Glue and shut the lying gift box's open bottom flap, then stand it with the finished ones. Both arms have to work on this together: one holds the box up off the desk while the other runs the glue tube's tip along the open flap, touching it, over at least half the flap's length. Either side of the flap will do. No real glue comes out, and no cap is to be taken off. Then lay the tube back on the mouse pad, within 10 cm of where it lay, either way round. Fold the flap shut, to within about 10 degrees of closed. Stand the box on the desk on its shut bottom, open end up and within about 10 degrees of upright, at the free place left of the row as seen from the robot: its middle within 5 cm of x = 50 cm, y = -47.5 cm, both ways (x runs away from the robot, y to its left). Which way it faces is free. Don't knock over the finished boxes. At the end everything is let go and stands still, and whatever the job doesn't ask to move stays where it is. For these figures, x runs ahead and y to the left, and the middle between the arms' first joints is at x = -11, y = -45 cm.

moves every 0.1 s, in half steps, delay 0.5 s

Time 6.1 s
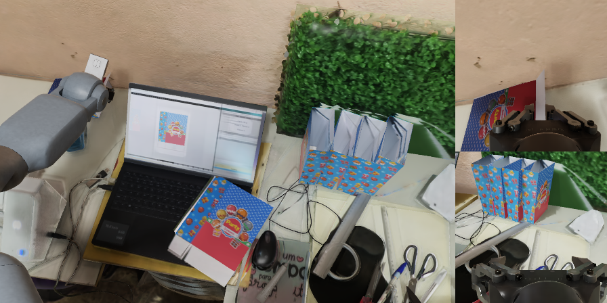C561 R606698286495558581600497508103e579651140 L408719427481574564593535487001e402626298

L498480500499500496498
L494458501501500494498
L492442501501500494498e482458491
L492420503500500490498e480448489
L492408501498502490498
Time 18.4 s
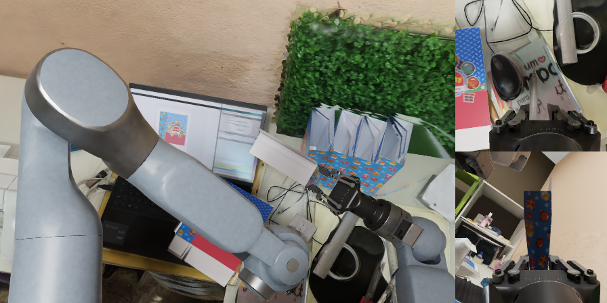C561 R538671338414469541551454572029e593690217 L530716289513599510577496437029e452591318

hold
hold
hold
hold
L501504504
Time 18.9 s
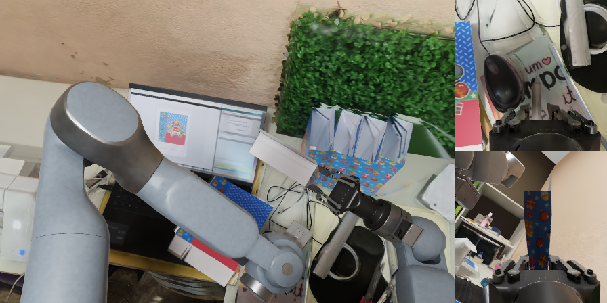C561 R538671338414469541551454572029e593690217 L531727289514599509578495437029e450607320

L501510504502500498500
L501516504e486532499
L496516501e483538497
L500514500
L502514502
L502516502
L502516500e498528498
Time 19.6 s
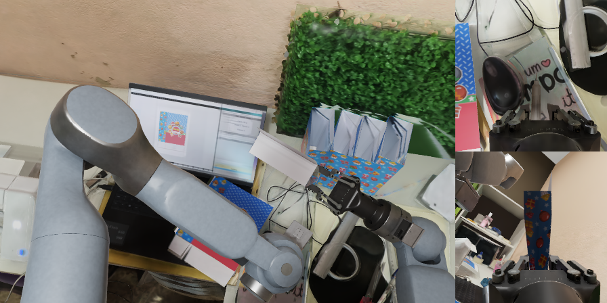C561 R538671338414469541551454572029e593690217 L532728291515598510577495437029e449610320

L500500500
L500500500500500500500
L500500500
hold
L498498498500500500469
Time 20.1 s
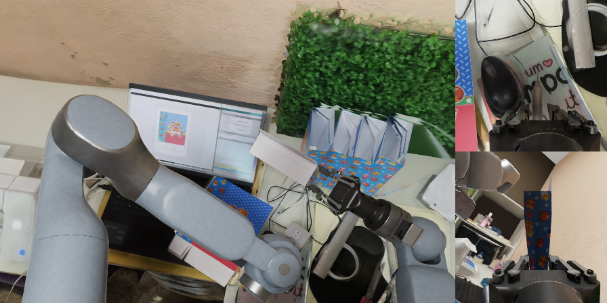C561 R538671338414469541551454572029e593690217 L532730291515598510577495437030e447614319

L498498498500500500469
L498498498500500500480
L498498498500500500484
L498498498500500500484
L500498498500500500484
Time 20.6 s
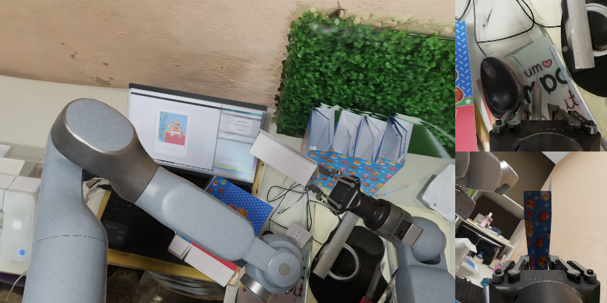C561 R538671338414469541551454572029e593690217 L532730291515598510577495437020e447616319

L498476498
L496454499
L490416510500500490490
L479390516501500482490e388464476
L466376525503500471490e333470445
L460374524503500463490
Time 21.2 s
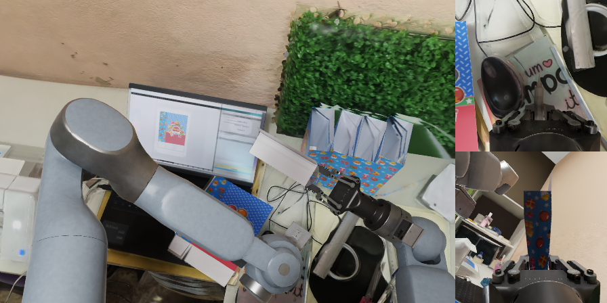C561 R538671338414469541551454572029e593690217 L532729291514598510578495437016e442614318

L452372529503498459490
L452372529503498459490
L453374533503496461490
L455374535505496460490
L462384546504498469490e420522364
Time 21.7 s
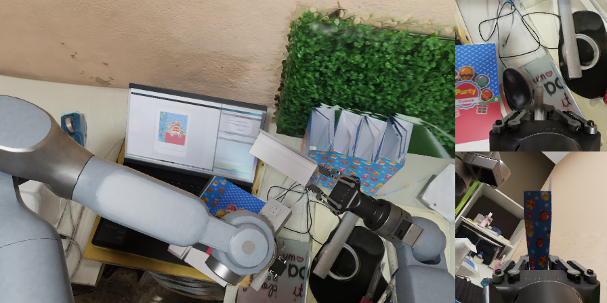C561 R538671338414469541551454572029e593690217 L525702297533594512576481438016e416607306

L467394553504498475490
L482410570503496483490
L490422579503496491490
L495434574
L493440572e527386513
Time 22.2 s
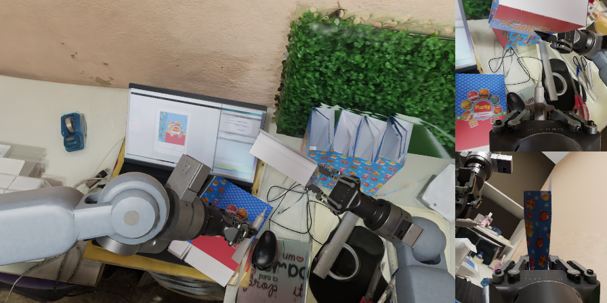C561 R538671338414469541551454572029e593690217 L513670305562577514566457439016e381603273

L492458558
L493474538
L497490515
L499496506
hold
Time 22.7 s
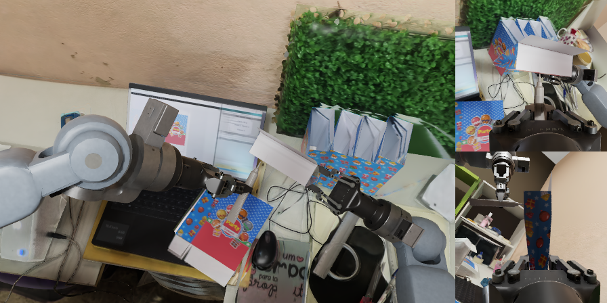C561 R538671338414469541551454572029e593690217 L511651321569571515563452439016e379594266

hold
L504498509
L509494517
L510492521
L510490521e521460513
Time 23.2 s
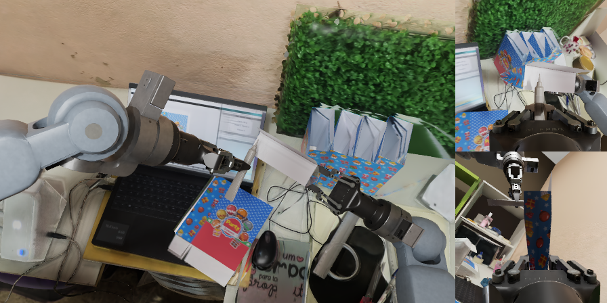C561 R538671338414469541551454572029e593690217 L511648326568571517564453439016e382585267

L513492514e522456508
L514494508
L520496498
L525498493
L528498487e526460509
L527500483e528456507
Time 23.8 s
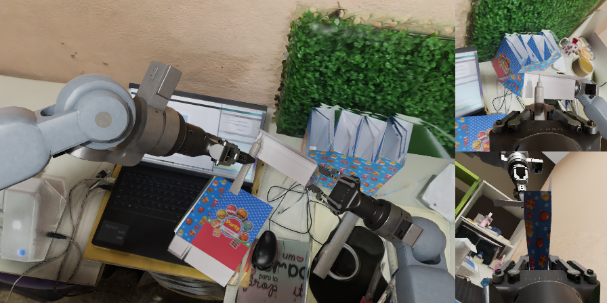C561 R538671338414469541551454572029e593690217 L513647329568571516564453439016e385579270

L524502486
L526502485
L526502485
L528500485
L528502485e528470509
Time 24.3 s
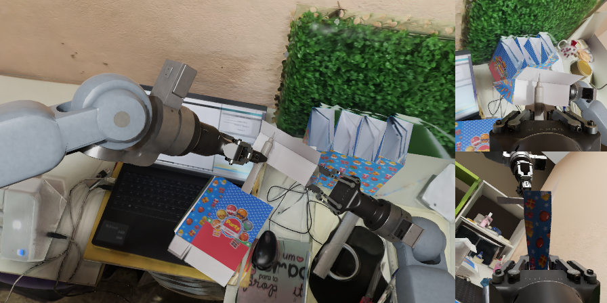C561 R538671338414469541551454572029e593690217 L519646328568571517564453439016e390572273

L527502483e528470509
L525502483
L526502485
L528502485
L528504485
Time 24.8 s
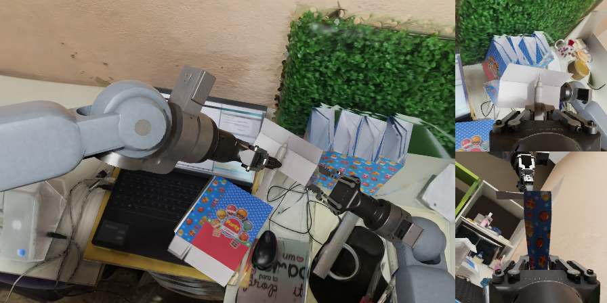C561 R538671338414469541551454572029e593690217 L526646325568571517564453439016e395566275

L527504483
L527504483
L522504486
L516502489
L507502495e500510510
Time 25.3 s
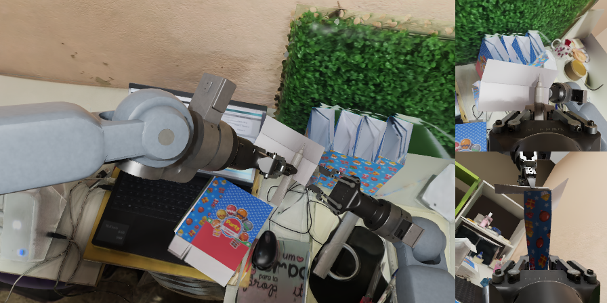C561 R538671338414469541551454572029e593690217 L533646322568571517564453439016e401561278

L503502495e495512507
hold
hold
hold
hold
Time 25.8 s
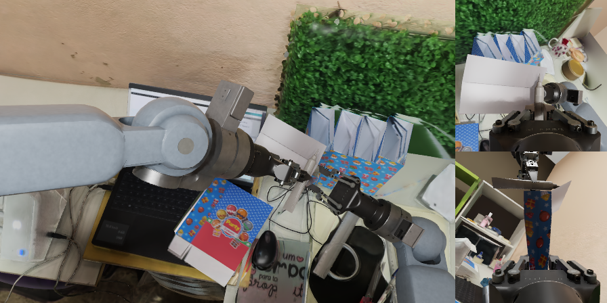C561 R538671338414469541551454572029e593690217 L537646320568571517564453439016e405559280

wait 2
L489504484498500500490
L478510469
L456522439492500503490
L442530417491500504490
L450550416491502508490e446548473
L462568426494502511490e473538497
R502490500505504495490 L484598448498504521490
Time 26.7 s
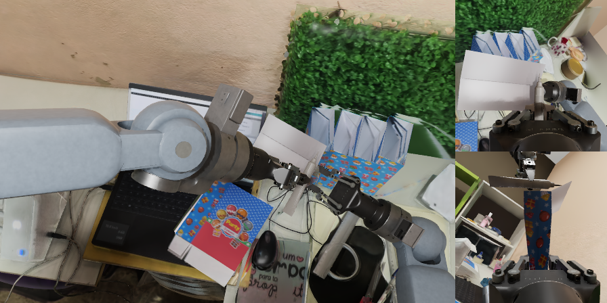C561 R538671338414469541551454572029e593690217 L535647317568571516564452440016e402562279

R504480499508508490490 L502622465501504528490
R512460498513514481490 L509636474502504532490e618496621
R514448497518520476490 L512634475502506532490e626528625
R514448497522524474490e482506469 L518634478500506533490
R512460500522524474490e475508472 L520632484500504533490
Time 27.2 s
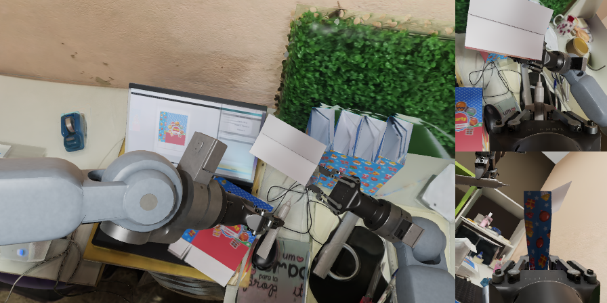C561 R538671338414470541551453572029e593690217 L525659301563577513567455442016e396568277

R513474504520524474490 L521632484498502533490e637596593
R514488508520524474490 L522632486497502531490e616630579
R512496508522522474490 L525620483496500525490
R512498510522522474490 L521606490498500523490
R514496512520524476490e497498470 L512576500500500512490e524604520
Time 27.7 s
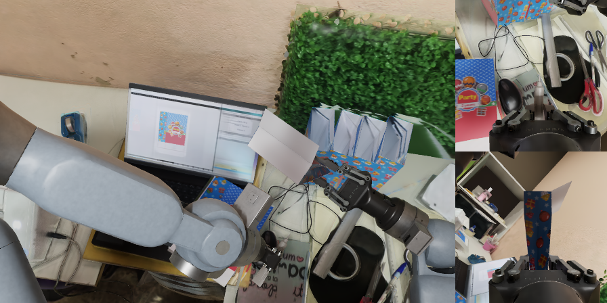C561 R542662338417482553550432554029e591691211 L528697294536593512575479437016e430573305

R514496510520524476490e508494466 L501554508e474604513
R510502508519522472490 L500534500
R508500509520522474490 L502518500
R510496508518520478490e495496472 L503508504e480536500
R511496506515518481490e521490470 L500504502e475540498
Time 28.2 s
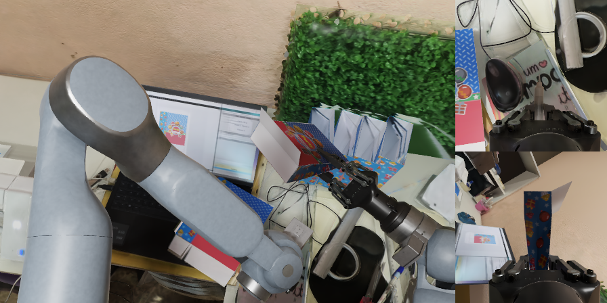C561 R546661342428490568539413529029e584692205 L532725291515598511576496435016e455594319

R505502503510512486490
R500498500507506493490
Re529490491
Re533490492 Le492514499
Le492514499
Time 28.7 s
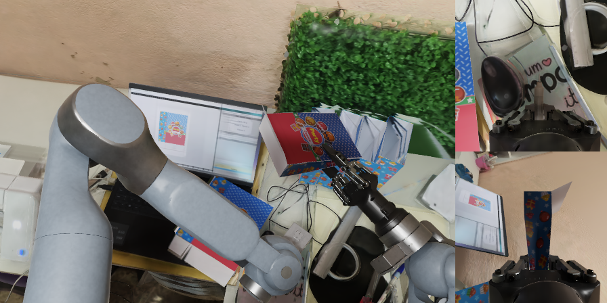C561 R549662345440494580521402508029e582692199 L532730290515598510577495436016e451608320

hold
hold
hold
hold
L500500500500500500514
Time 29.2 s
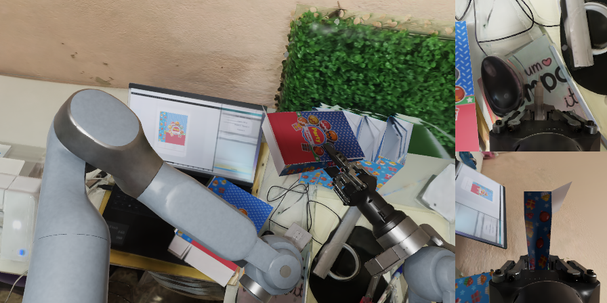C561 R549662345442494581517402505029e586690196 L532730290515598510577495436016e449611320

L500502500500500500510
L500502500500500500508
hold
hold
hold
hold
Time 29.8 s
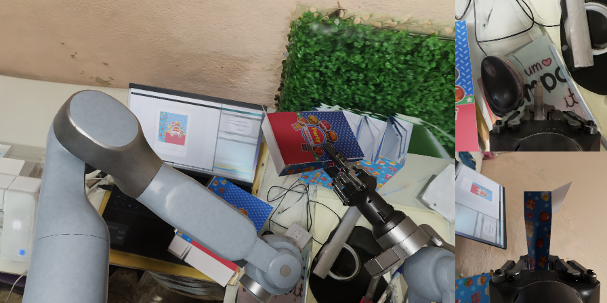C561 R549662345442494581518402505029e586690196 L532730291515598510577495436024e449611320

L498480500
L498460500
L496422509503504495500e452474492
L489398516507508493500e428466487
L485382529512512486492
L480380536515518483492
L475378543519520480488
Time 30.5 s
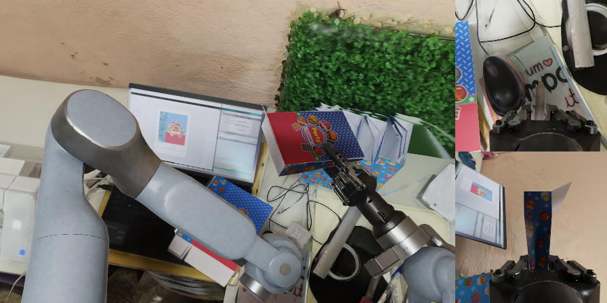C561 R549662345442494581518402505029e586690196 L532726291515598510577495437024e445609319

L477378543519520480492e374464435
L477378543519520480491e379476424
L480380544519520480494
L479382551517518483490
L479384555516514485493
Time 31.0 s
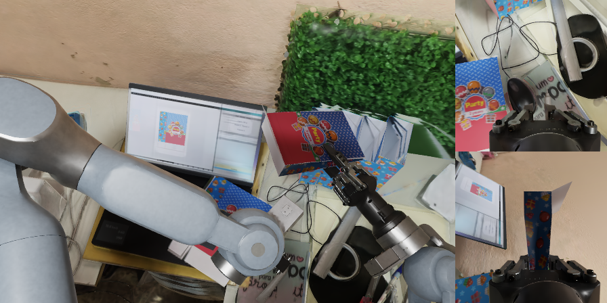C561 R549662345442494581518402505029e586690196 L527698301528594519569494428016e424598311

L480386567512512488500
L479386575512510488500e480358402
L470388591513504492500
L472390591511504492500
L488412581507502495500e521426458
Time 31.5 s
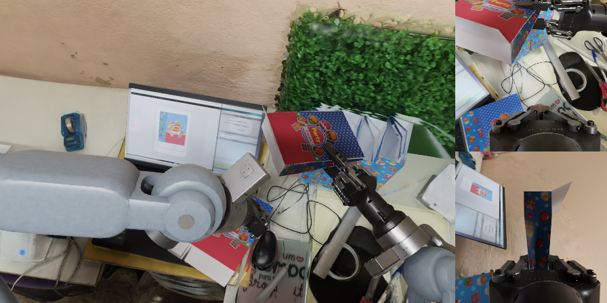C561 R549662345442494581518402505029e586690196 L521668313546585526555496416000e398587291

L501430575508500497500e528446487
L536476550
L559510536
L547540512
L524544508e544470516
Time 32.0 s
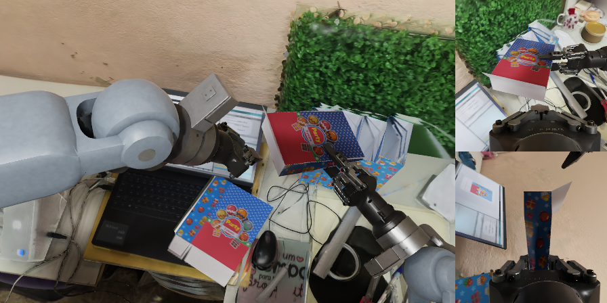C561 R549662345442494581518402505029e586690196 L517642331555579528547498412000e395566275

L495540497e523472494
L474532489
L469532487
L475536486e496494487
L488540488e511486494
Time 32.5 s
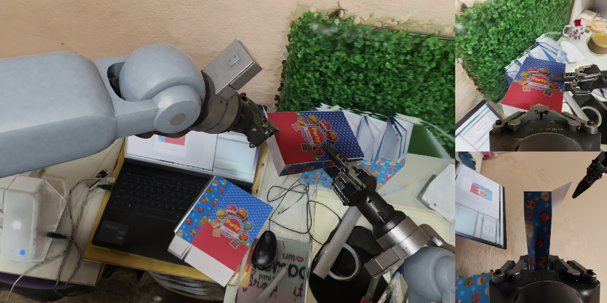C561 R549662345442494581518402505029e586690196 L526643340556577530547500412000e405557278

L492542491
L503538495
L512536498
L518528499
L521518502e532490519
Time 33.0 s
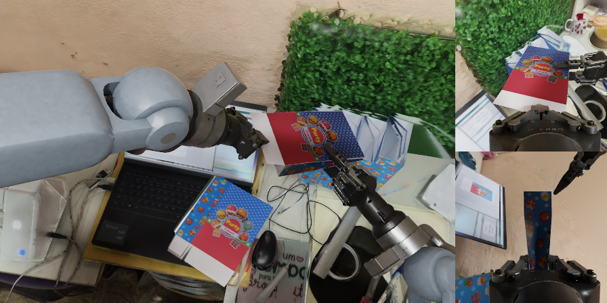C561 R549662345442494581518402505029e586690196 L521651338556577530548500412000e406555278

L517510503e526488511
L509508503
L502506502
hold
hold
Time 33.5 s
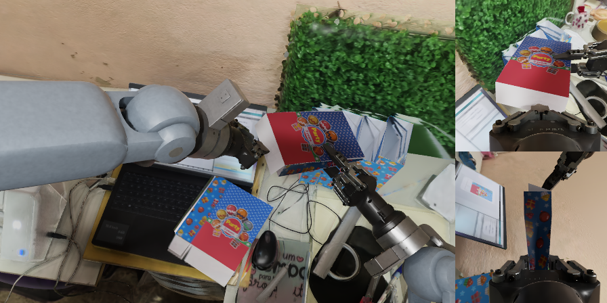C561 R549662345442494581518402505029e586690196 L524659338556578530547500412000e410555281

hold
L472488493
L442476484
R499500504500502488490e549482499 L417476493498504502500
R495498507502504475490e564478503 L409482500499508504500
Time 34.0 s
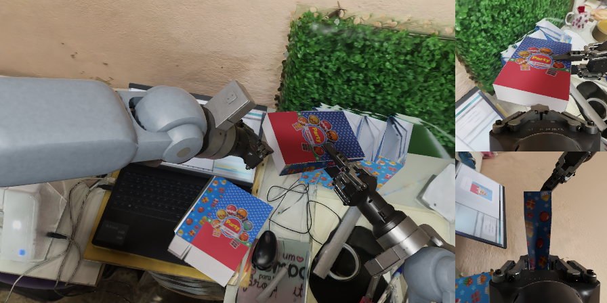C561 R549662345443494582518402505029e588690196 L525660339555578530547500412000e410554280

R487492508506506452490 L407484523501508504500
R482488513505510436490 L414486530501510504500
R482476513508510431490 L427496544501508506500e501486482
R480474514508510431490e548484560 L438502552501510508500e522472500
R480480514508510431490e544484575 L450510562502512510500
R478476514508508431490 L462516572499512508500
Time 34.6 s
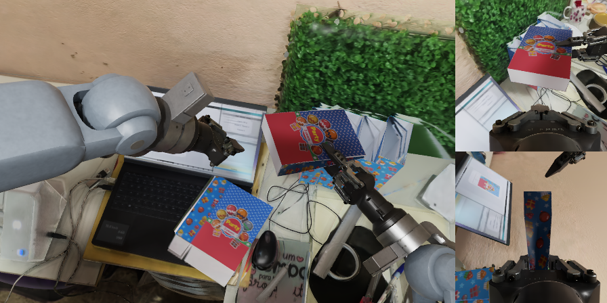C561 R548664346445505583498400504029e596687199 L505655338556579526541501409000e400557271

R478478514508510431490 L470520572499512508500
R478476514508510430490 L474518578501512508500
R473490517506508432490 L478516569501512508500
R474500523506508432490 L479514563501510508500
R469548532504510432490 L487508543501508504500
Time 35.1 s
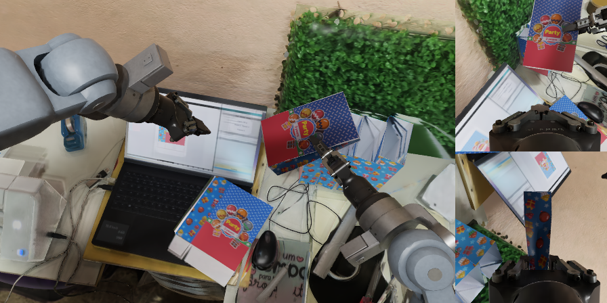C561 R545661350466531589438421504029e604684215 L491657350553583519530503405000e401556272

R465582541504510434490e476488569 L491504530
R474616535499506451490e490494532 L496502513
R491618530501504469490 L499500504
R506626519499504486490
R510628512
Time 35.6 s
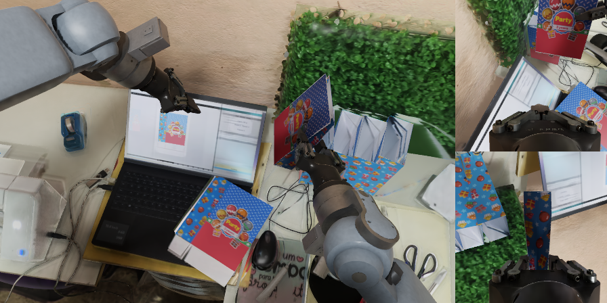C561 R540661356499536593404474509028e603682237 L486661365550586514520504402000e409557283

R516612509
R514596508
R511568504
R508550501
R504528501
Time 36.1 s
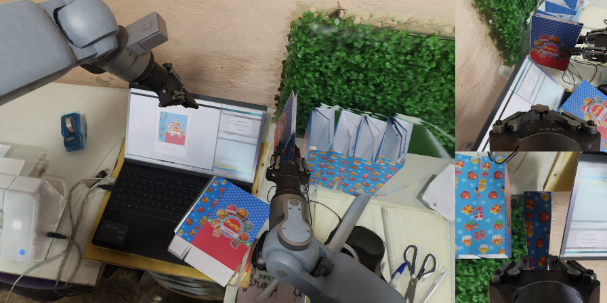C561 R536689362510534594401497512028e600682242 L486661367550586514520505402000e411558285

R504520499
R502512500
R502512500
R502512498
R502512498
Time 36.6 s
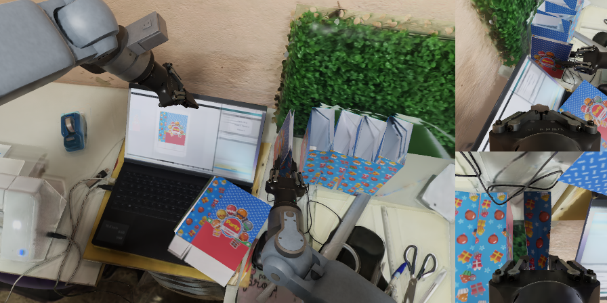C561 R537705363511535593401498512028e601683239 L486661367550586514520505402000e411558285

R502510498
R502510498
R502510498
R502510498
R502510498498500500516
R502510498498500500516
R504510497498500500514
R504500501500500500505
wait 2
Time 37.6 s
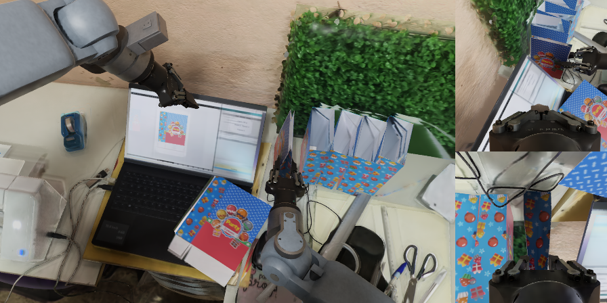C561 R537705363511534593401498512029e601683238 L486661367550586514520505402000e411558285

hold
R497492486
R497488472
R490480447
R489472427
R483458420
R484448424
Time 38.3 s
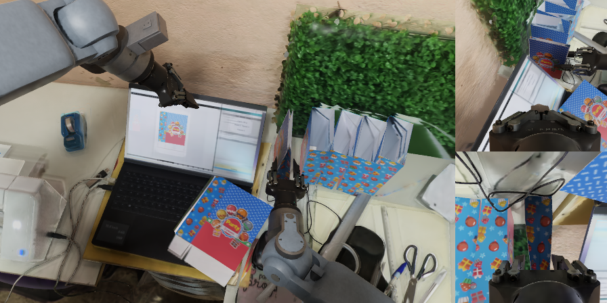C561 R538706362511535593401498512042e602683237 L486661367550586514520505402000e411558285

R488464455
R493486483e493506485
Re492506491
hold
hold
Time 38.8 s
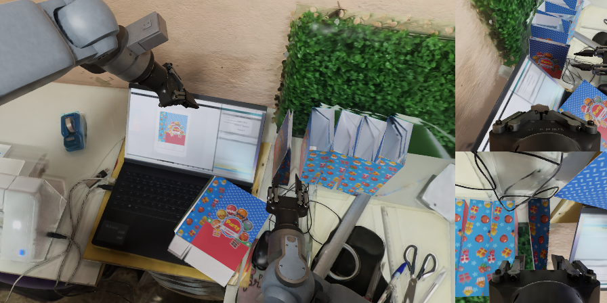C561 R536698346511535593401499513042e604683231 L486661367550586514520505402000e411558285

hold
L499504514501504504500
L499508531501508506500
L497516564501514508500
L492522589502518512500
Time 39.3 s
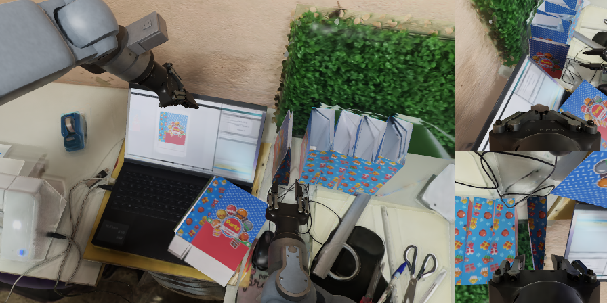C561 R535696344511535593401498512042e604684228 L486661367550586514520505402000e413558287

L489526606503518514500
L491522609503520514500e572568581
L490526603504518511500e567580575
L492524601504516509500
L491534575504510509500
L496540556505504505500
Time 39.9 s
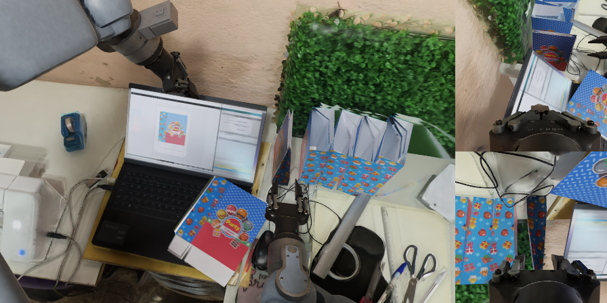C561 R535696344511535593401498512042e604684228 L486666380544590506504505400000e424564298

L496548523
L499554508
L502552500
L504554497
L503540495
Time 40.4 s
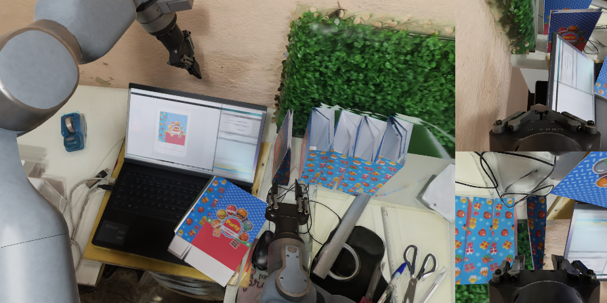C561 R535696344511535593401498512042e604684228 L484675399537593502489506401000e440580313

L501526496
L502510500
L500506500
hold
hold
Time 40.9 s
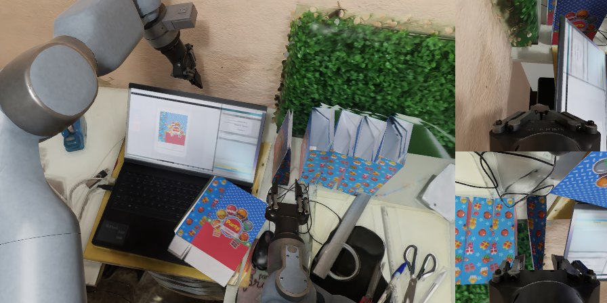C561 R535696344511535593401498512042e604684228 L485688399536593502489506401000e441587316

hold
hold
L499498496
L498498488
L494496481
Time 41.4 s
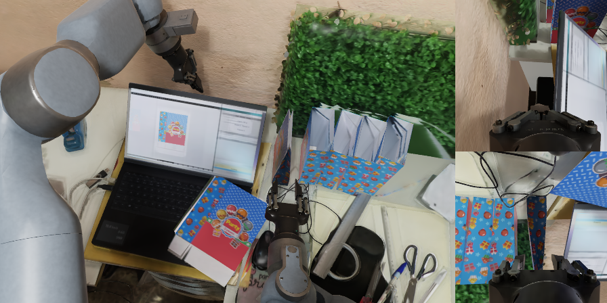C561 R535696344511535593401498512042e604684228 L485689399536593502489506401000e441588316

L494496479
L496494480
L496492480
L496494489
L494494487
L493492483
L493496483
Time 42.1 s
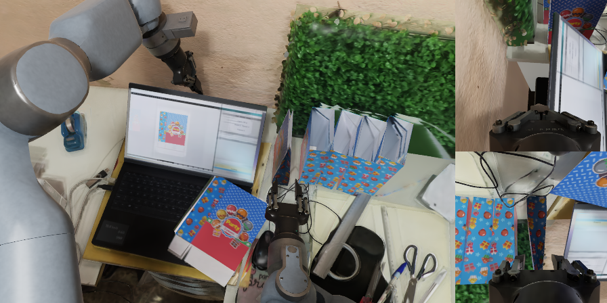C561 R535696344511535593401498512042e604684228 L485688396537593502489507401000e439584314

L494500481
L493498475
L494500477
L493502475
L493502473
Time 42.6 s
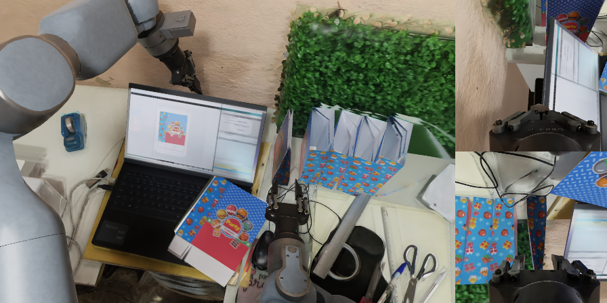C561 R535696344511535593401498512042e604684228 L485685395537593504489508401000e436580312

L493504475
L493506475
L493504473
L495508474
L496512480
